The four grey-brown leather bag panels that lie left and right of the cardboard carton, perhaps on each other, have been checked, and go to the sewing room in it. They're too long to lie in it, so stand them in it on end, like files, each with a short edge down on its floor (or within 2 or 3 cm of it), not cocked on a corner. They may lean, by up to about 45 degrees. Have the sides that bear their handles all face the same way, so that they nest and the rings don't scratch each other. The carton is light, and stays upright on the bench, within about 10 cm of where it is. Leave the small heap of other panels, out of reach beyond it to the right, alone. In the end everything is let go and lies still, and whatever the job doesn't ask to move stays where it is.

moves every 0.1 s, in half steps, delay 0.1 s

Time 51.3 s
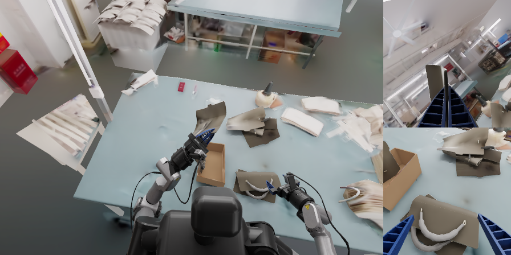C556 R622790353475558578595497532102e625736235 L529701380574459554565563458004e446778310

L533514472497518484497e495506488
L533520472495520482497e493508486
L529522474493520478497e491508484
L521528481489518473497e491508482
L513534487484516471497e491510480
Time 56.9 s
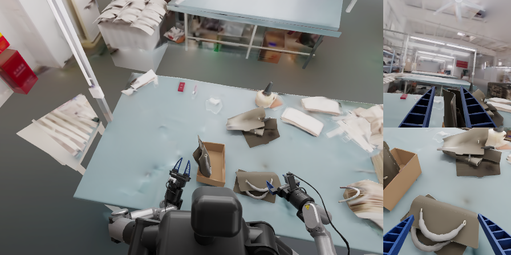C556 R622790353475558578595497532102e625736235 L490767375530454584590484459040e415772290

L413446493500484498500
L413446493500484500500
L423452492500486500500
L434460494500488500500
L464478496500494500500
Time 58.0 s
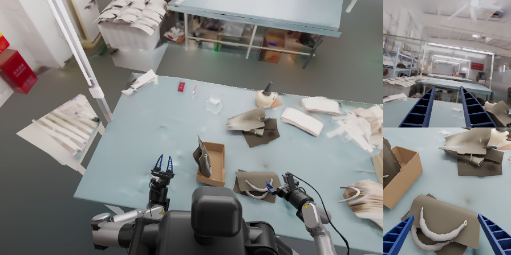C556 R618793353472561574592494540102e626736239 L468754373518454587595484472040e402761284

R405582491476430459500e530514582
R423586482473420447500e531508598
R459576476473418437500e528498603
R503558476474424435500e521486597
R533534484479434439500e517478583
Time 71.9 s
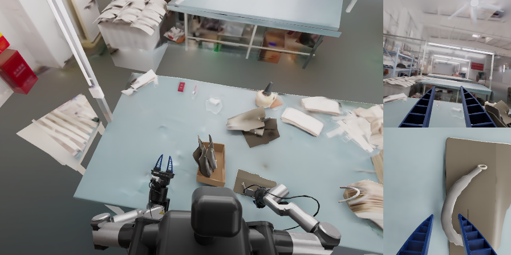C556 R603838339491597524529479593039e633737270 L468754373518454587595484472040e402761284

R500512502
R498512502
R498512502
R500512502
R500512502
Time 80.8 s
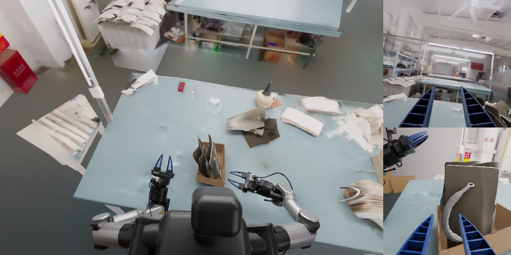C556 R557799361407503537537496593039e625750285 L468754373518454587595484472040e402761284

hold
hold
hold
hold
hold
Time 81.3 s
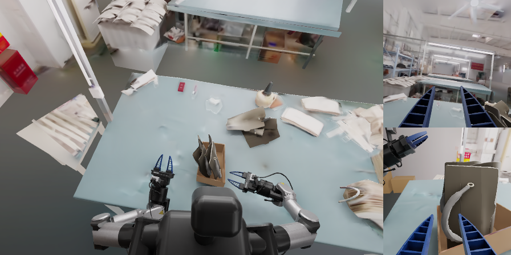C556 R557799361407503537537496593039e625750285 L468754373518454587595484472040e402761284

hold
hold
hold
hold
hold
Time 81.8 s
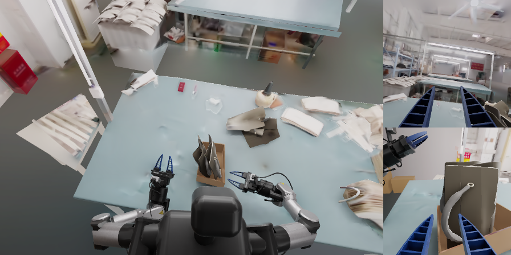C556 R557799361407503537537496593039e625750285 L468754373518454587595484472040e402761284

done
